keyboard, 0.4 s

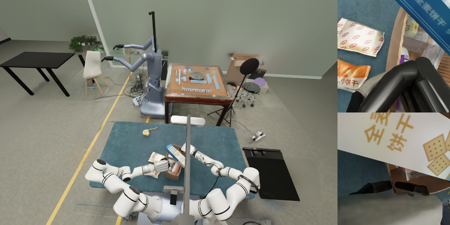R 141 1053 498, -18 98 13, -87 -22 44, 4, tips -1 103 105, -24 111 137, -27 78 76, -41 81 68, -55 74 64. L -19 1051 404, 21 88 42, 98 -20 -7, 5, tips 3 98 109, 31 105 139, 26 76 79, 40 79 71, 54 82 57. Camera 1252, 1 74 67, 100 -1 0

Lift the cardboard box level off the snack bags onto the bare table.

R> d48 f9 s6 x4 L> d48 f8 s6 x5
